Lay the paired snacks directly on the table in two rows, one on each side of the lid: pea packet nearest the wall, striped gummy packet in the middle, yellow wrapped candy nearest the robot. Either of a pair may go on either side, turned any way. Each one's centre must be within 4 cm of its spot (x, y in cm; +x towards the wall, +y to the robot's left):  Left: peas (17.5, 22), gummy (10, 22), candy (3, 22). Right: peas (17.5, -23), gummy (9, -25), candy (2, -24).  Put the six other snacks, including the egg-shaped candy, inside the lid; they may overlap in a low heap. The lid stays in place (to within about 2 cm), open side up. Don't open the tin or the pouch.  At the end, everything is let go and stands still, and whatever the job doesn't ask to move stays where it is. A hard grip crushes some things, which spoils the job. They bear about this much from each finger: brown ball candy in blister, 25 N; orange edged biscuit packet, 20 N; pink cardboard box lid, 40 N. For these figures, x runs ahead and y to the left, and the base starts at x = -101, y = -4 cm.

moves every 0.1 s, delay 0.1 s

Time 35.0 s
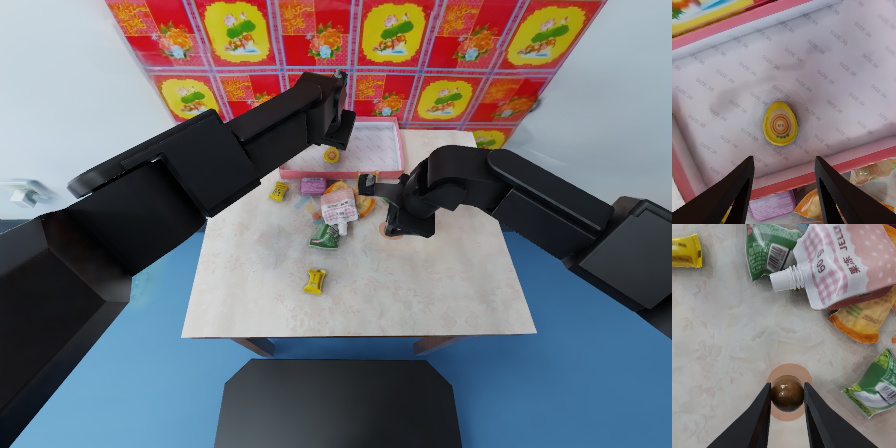C560 R527623320471596507528502596025e606574275 L494620366510594531596500472047e435569296

R497483536499530501500e490500511 L439497455502496500500
R495489546499531501500e482497520 L446501460502496501500
R499492553499531498500 L451498468502496501500
R500494555499532498500 L464496481502497501500
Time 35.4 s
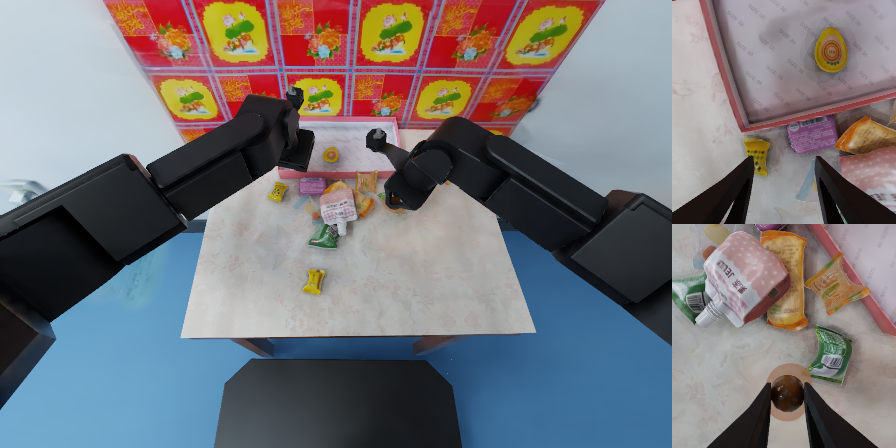C560 R528620335478596516568503573025e601575278 L477621349509595531597499477047e416573286

R500496553499533498500 L470497487502498501500
R501497551499533498500e468490529 L478498495502498502500
R501497551499532498500e467484532 L481498499502498502500
R502497544498526497500 L484498503502498502500e489488502
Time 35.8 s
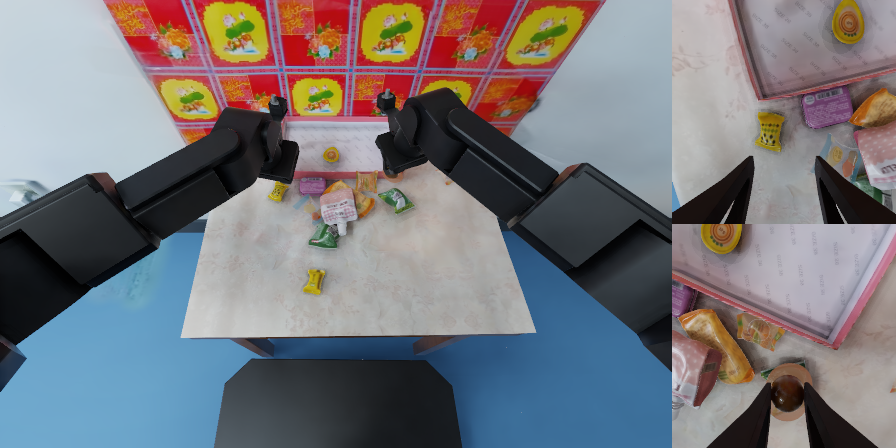C560 R530620356492597522595501530025e588574288 L473621345510594532598498478047e410573281

R500500537498522498500 L484498503501498502500e489487503
R501501526499516499500 L481498503501499504500
R502498520500511500500 L482493508502498503500
R502495513501506500500e495488510 L487496505
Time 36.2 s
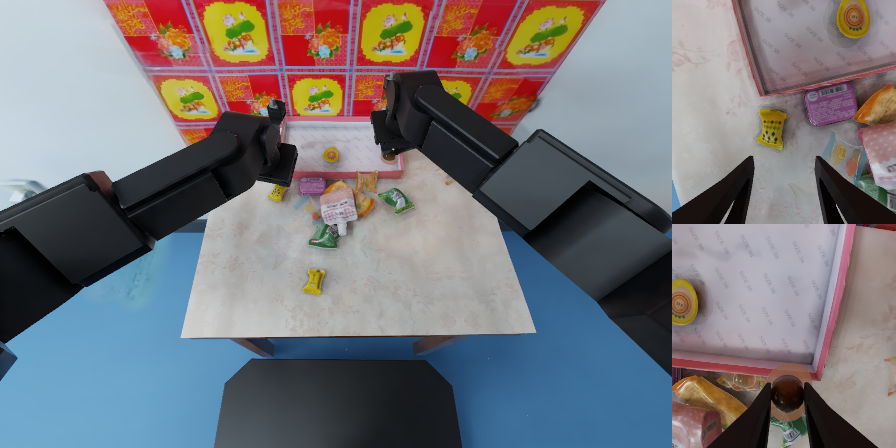C560 R530622363498598521599500510025e580571294 L470621345507594532598500479047e409572282

R500494508e499489508 L494498503
R499492505 L498500501
R500494505 L498501500
R500494504 L498502500
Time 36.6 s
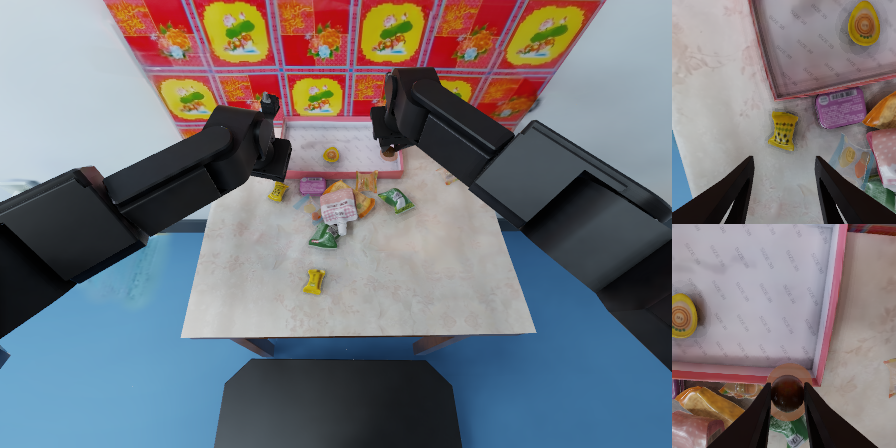C560 R529621364498598521600500510025e579569295 L469620346507594533598500479047e408571282

R500494504 L499502499
R500495504 L500502499
R500497502
hold
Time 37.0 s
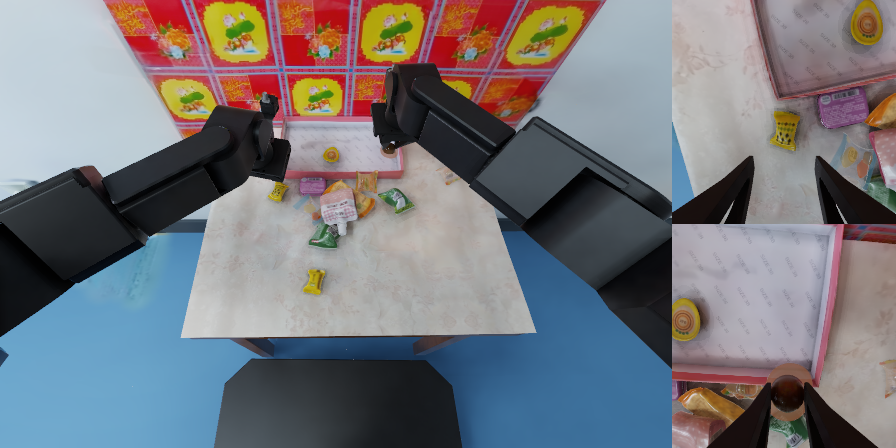C560 R530620365498598522600500510025e579568296 L469620346506594533598501479047e408570282

hold
hold
R501509503 L500510502500504500500
R500517506 L500519503500507500500
R500530505 L497533504499507501500
